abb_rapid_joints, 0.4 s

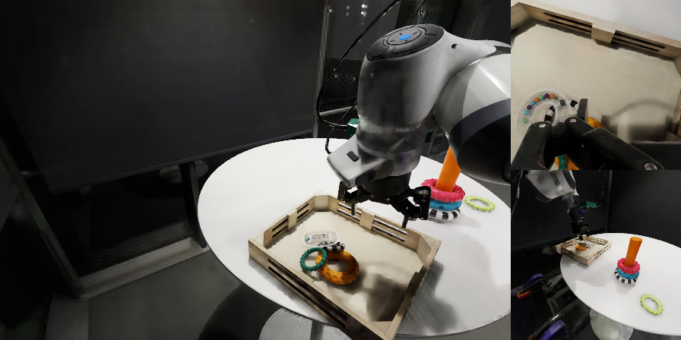R joints 18 15 6 -129 -34 137 -69, 506 155 115, 12 -33 -94, -87 -48 5, 88. Camera 283 556 444, 77 -42 -47, -50 -87 -4
MoveAbsJ [17.7,15.1,5.8,-129.1,-33.9,136.9,-68.7], vmax, fine, tool0;
g_MoveTo 87.5;

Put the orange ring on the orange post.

MoveAbsJ [12.3,15.9,11.1,-134.9,-33.3,152.8,-101.4], vmax, fine, tool0;
g_MoveTo 87.8;
